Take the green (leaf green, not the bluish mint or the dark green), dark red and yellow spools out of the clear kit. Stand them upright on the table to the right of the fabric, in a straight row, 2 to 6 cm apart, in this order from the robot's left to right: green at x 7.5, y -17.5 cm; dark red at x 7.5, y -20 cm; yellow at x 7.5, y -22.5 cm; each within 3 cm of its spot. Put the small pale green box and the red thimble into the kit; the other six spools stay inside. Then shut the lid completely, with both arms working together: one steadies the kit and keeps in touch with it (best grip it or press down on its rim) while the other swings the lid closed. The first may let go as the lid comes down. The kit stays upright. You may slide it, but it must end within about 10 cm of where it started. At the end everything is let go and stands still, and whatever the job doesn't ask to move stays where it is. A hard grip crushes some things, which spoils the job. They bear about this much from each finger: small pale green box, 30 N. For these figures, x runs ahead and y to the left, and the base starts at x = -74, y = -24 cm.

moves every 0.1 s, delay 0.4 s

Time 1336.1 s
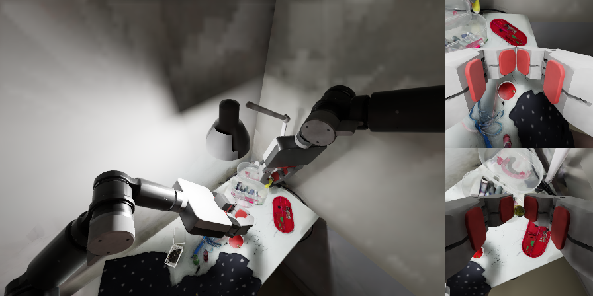C547 R543663361486597521598510517016e591538296 L521656316567572516543479412006e416616266 E500547

L467494459494506510500e506492507
L466495467496505510500e506492506
L467497476498504509500e505494505
L470498483499504508500e504495504
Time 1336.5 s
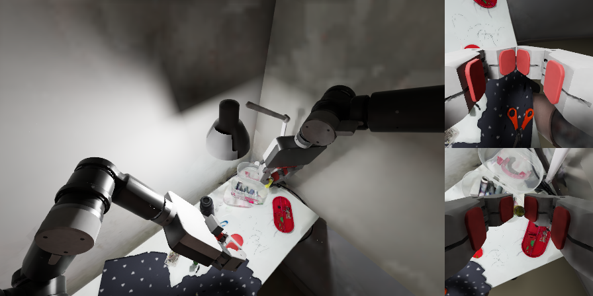C547 R543663361486597521598510517016e591538296 L511653290558581494540466415006e419612270 E500547

L475499489500503506500e503495503
L482498493500501504500e502497502
L490499497500501503500e502498501
L498499500e502499501
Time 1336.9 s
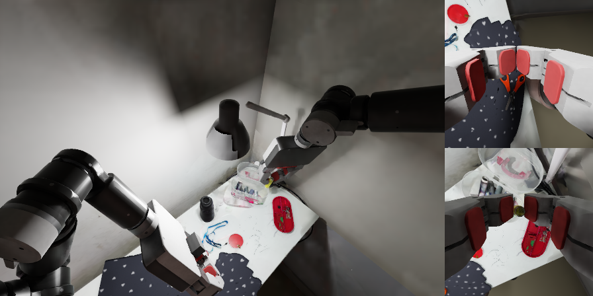C547 R543663361486597521598510517016e591538296 L496651276545588485538466414006e421609272 E500547

L501499500
hold
hold
hold
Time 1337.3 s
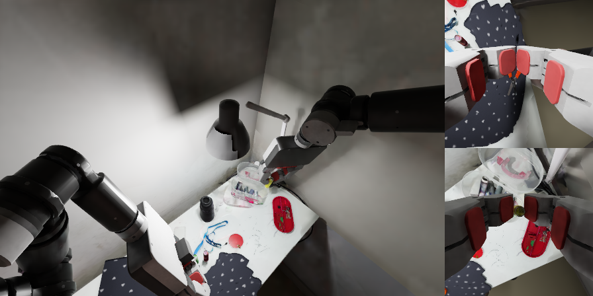C547 R543663361486597521598510517016e591538296 L489651273539591484537469412006e422608273 E500547

Re500501500
R499500500500501501500e500500500
R499500499499503501500e500500500
R499500499499504501500e499501500
R497500499499505502500e500500500
R497500498499505502500e500500500
R497501498499506502500e499500500
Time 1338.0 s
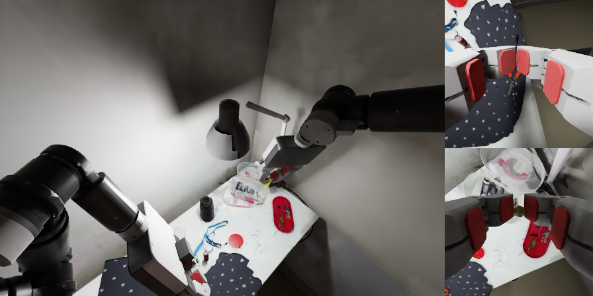C547 R542663361486597521598511516016e591538296 L489651273539591484537469412006e422608273 E500547

R496501497498508502500e499500500
R496500497498509502500e499500500
R494500496498509503500e499499500
R494500496498510503500e499499500
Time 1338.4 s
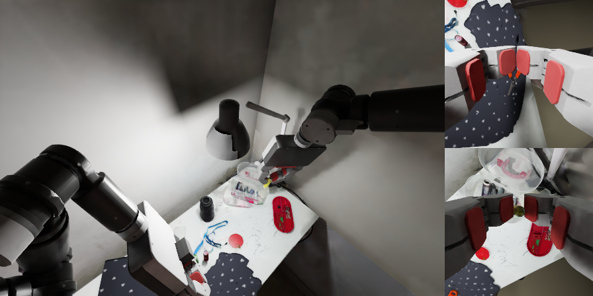C547 R541663361485597521599514508016e590538296 L489651273539591484537469412006e422608273 E500547

R494501496498512503500e499499500
R493501495497512504500e499499500
R494500496497513504500e499499500
R493501495497514504500e499499500
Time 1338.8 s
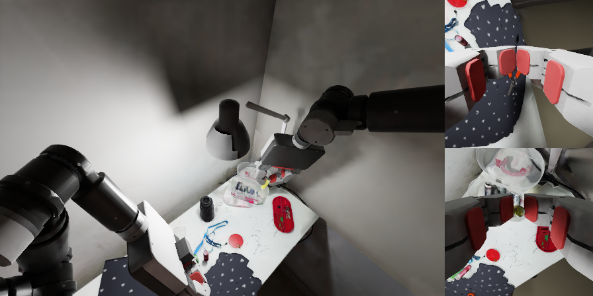C547 R539663360484597520598517493016e590538296 L489651273539591484537469412006e422608273 E500547

R493501494497514504500e499499500
R493500494497515504500e498499500
R492500494496515504500e498500500
R492501494496516504500e497501500
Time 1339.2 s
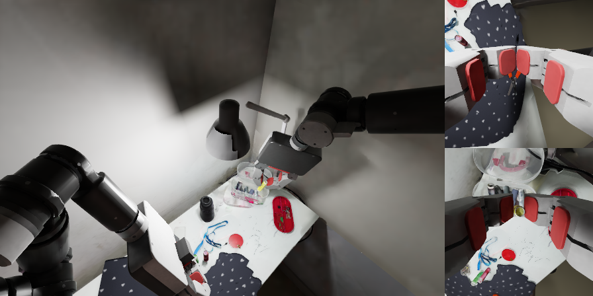C547 R537663358483597519594522473016e589538296 L489651273539591484537469412006e422608273 E500547

R491501493496517504500e498500500
R491500493496517504500e498499500
R492501493495518505500e498499499
R492501492495518505500e498499499
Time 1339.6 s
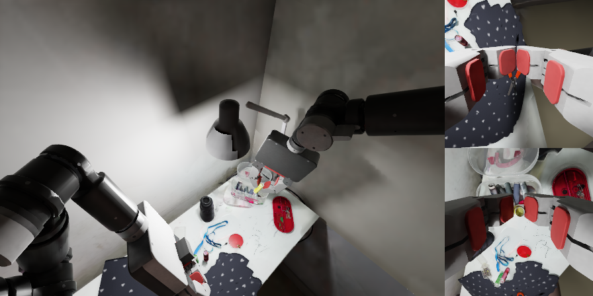C547 R533663355481597518583525451016e589537296 L489651273539591484537469412006e422608273 E500547

R491501493495519504500e498499499
R491501492495519504500e498500500
R491501491495520505500e499498499
R491501491494520505500e498498499
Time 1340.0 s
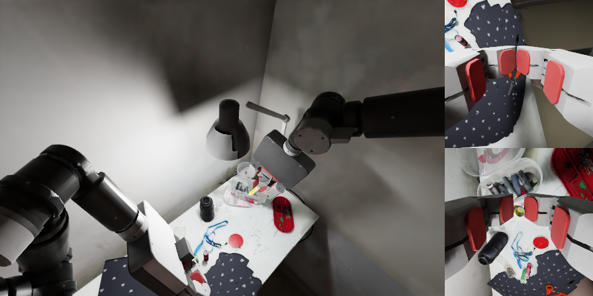C547 R530664352479597516564526428016e588537295 L489651273539591484537469412006e422608273 E500547

R492500492494520504500e498499499
R491500491494521504500e498499499
R491501490494521505500e498499499
R491501490494521505500e498499499
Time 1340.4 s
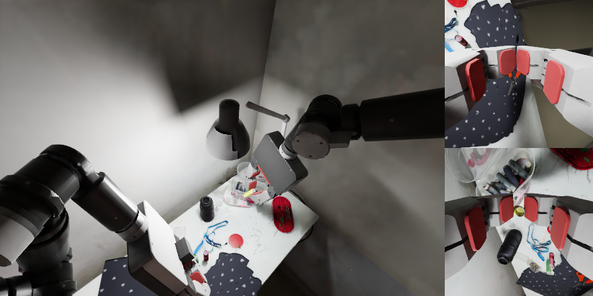C547 R526664348478596515537523410016e587537295 L489651273539591484537469412006e422608274 E500547

R491501490494521504500e497500500
R491501491493521504500e497500500
R491501490493521504500e497500500
R491501490493522504500e498499499
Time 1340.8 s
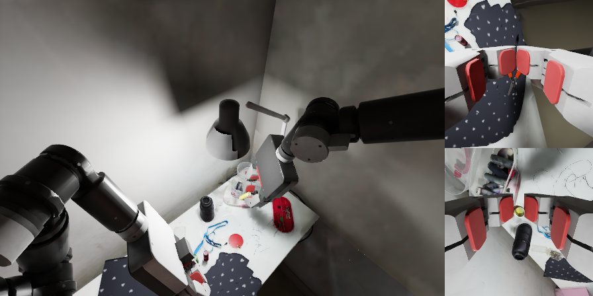C547 R522664345476596514504515401016e586537295 L489651273539591484537469412006e422608274 E500547

R492501490493522504500e497499499
R492500490493522503500e498499499
R492500489493521503500e497500499
R491501489493521504500e498499499
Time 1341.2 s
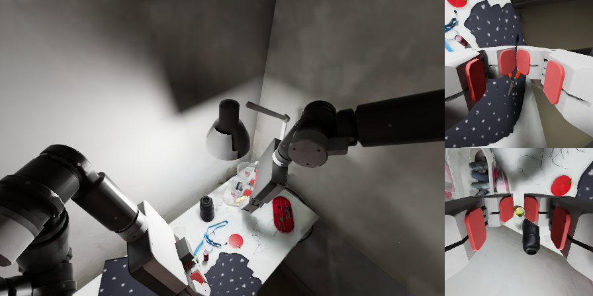C547 R518665340474596512470504405016e585536295 L489651273539591484537469412006e422608274 E500547

R492501490492522503500e497500499
R493501490492522503500e497500499
R492500490493521503500e498499499
R493500489493521502500e498499499
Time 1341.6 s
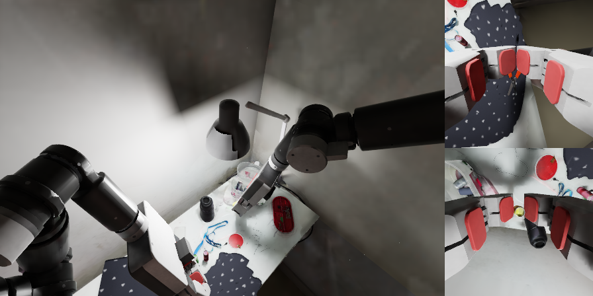C547 R515665336473596510439492421016e584536294 L489651273539591484537469412006e422608274 E500547

R493501489492521502500e498499499
R493501489492520503500e498499499
R493500490493521503500e499498499
R494500490493520502500e498499499
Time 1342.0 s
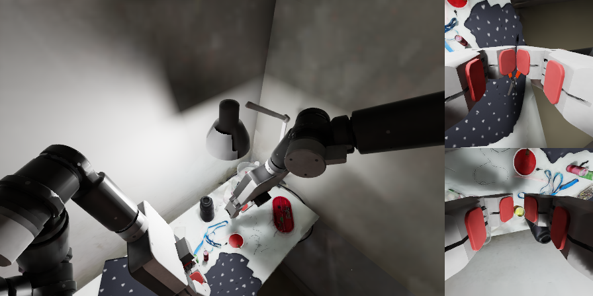C547 R512665332472596508417480448016e583536294 L489651273539591484537469412006e422608274 E500547

R494501489493519501500e497500499
R494501490493520501500e497500499
R494501490493519502500e498500499
R495500490493518502500e499499499
